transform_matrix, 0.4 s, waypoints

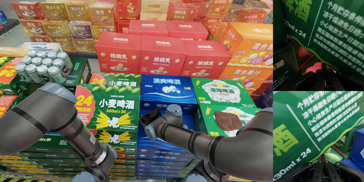R 412 -1 1044, 51 78 -37, 83 -55 -1, 0. L 439 397 1043, 43 -84 -34, -89 -45 0, 0. Camera -88 29 1857, 67 -1 -74, 1 -100 2
right matrix: 0.213 0.834 0.508 0.412 0.304 -0.551 0.777 -0.001 0.929 -0.011 -0.371 1.044; gripper: 0.000
left matrix: 0.155 -0.891 0.428 0.439 -0.306 -0.455 -0.836 0.397 0.939 -0.001 -0.343 1.043; gripper: 0.000

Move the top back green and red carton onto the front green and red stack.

right matrix: 0.198 0.834 0.515 0.400 0.289 -0.552 0.782 0.006 0.937 -0.006 -0.350 1.040
left matrix: 0.157 -0.892 0.424 0.423 -0.303 -0.452 -0.839 0.397 0.940 0.003 -0.342 1.034; gripper: 0.001
